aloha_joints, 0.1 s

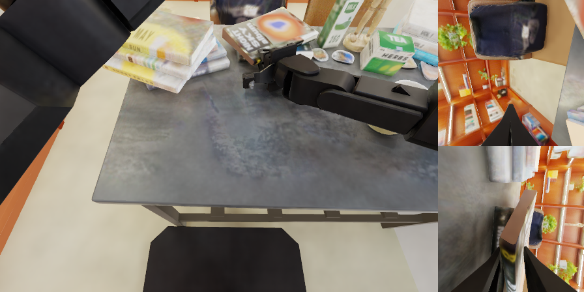R joints -55 36 81 -93 19 3 32, 672 -83 42, 87 40 -28, 25 11 96, 27. L joints 77 -2 -58 52 -8 -38 -49, 828 -9 201, 86 -6 -50, -50 4 -87, 0. Torso joints 140. Base. Camera 216 26 387, 47 0 -88, 1 -100 0
[1.348, -0.041, -1.007, 0.915, -0.133, -0.666, -0.847, 0.00, -0.968, 0.629, 1.412, -1.617, 0.340, 0.054, 0.551, 0.27, 0.140, 0.000, 0.000, 0.000]

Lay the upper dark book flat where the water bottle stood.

[1.348, -0.041, -1.007, 0.915, -0.133, -0.666, -0.847, 0.00, -0.964, 0.631, 1.413, -1.616, 0.337, 0.055, 0.549, 0.00, 0.140, 0.000, 0.000, 0.000]
